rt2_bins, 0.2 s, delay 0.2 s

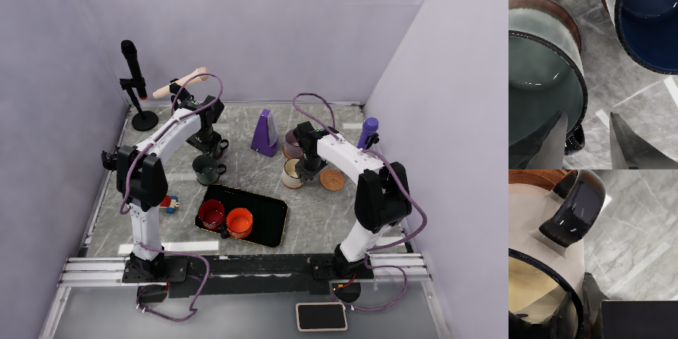R 303 -203 81, 14 -20 -97, -78 -62 1, 7. L 393 144 121, 21 19 -96, 85 -53 8, 30. Camera -124 7 858, 51 -3 -86, -2 -100 2

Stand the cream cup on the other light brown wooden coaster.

0 127 128 128 127 128 128 255 128 128 128 128 128 128 169
